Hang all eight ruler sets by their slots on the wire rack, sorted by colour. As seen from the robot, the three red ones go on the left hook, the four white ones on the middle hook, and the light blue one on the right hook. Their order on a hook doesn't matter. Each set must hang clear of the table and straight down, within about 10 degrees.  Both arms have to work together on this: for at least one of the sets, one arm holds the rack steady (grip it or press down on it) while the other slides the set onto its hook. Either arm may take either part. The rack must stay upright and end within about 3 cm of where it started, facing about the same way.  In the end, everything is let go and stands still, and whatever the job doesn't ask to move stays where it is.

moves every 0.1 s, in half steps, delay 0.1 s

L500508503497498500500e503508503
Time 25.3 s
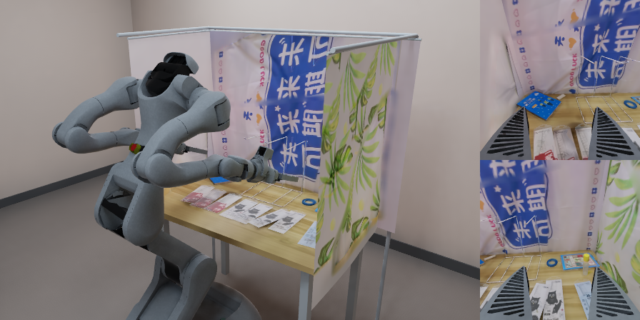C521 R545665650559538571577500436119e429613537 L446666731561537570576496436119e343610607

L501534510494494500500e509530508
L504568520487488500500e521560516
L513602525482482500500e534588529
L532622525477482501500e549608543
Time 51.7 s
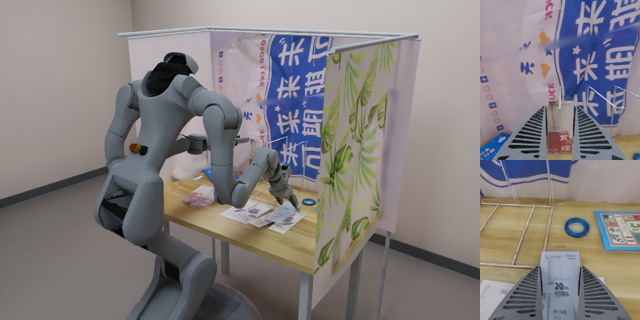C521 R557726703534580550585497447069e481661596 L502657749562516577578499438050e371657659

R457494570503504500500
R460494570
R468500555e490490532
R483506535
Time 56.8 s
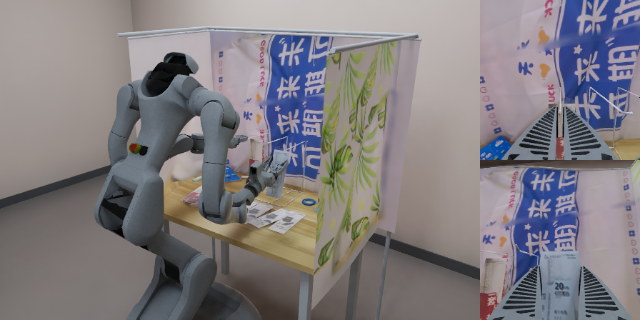C521 R545669705557473578580497441072e468659571 L505657753562515577578499438008e374658661

R510500494 L500500500500500500495
R510500494
R508500494
R505500496
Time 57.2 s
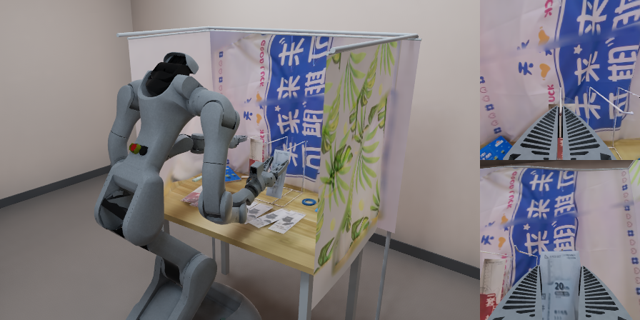C521 R546668705557473577580498440072e468659571 L505657753562515577578499437005e374658661

L500500500500500500507
hold
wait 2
R505502503
R511506509
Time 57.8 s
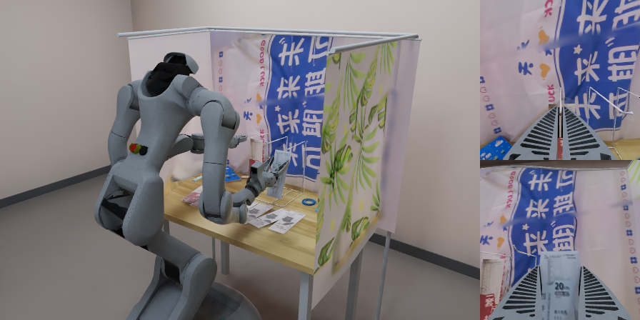C521 R546669704558473577580498440072e469659571 L505657753562515577578499437005e374658661

R510508512
R509506514
R507504515
R507504515
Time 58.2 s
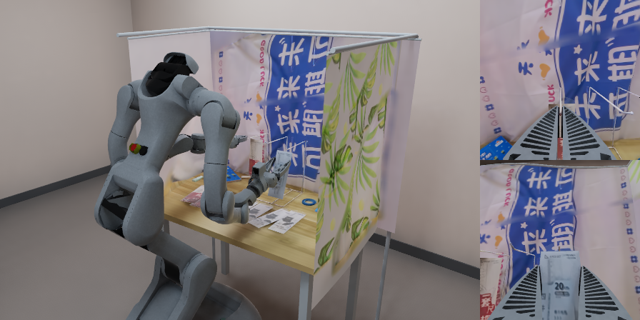C521 R548670706558473577580498440072e470659573 L505657753562515577578499437005e374658661

R506506513
R506506513
R506506513
R507508515
